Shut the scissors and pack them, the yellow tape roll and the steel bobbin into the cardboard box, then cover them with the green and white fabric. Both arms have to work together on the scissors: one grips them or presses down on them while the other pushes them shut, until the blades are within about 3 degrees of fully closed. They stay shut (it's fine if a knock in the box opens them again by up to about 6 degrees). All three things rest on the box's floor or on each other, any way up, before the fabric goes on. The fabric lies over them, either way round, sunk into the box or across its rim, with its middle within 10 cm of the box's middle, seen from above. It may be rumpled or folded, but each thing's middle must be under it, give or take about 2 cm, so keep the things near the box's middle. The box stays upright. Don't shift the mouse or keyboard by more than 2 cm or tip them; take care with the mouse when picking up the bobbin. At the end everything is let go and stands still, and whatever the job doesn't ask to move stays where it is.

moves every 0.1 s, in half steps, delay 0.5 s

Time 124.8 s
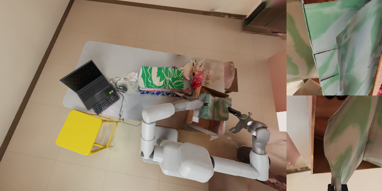C574 R681739288505579561404487525009e690717176 L629738298565575516426557534008e509670266

R497526495494500501493e500492496 L505522504
R498524497 L505520504503502501493e501520513
R500524496494500499493 L504518502e498522515
R499520494 L504514500
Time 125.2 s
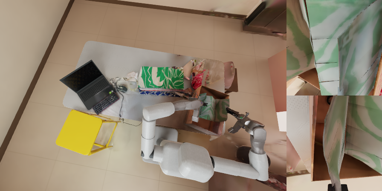C574 R680743287505580560404488524009e690717176 L630742299565574515426557535008e510674268

R496516498 L503514501
R496516498497498499493 L502512503500502500493
R498516497 L502512503
R498516497 L502514503
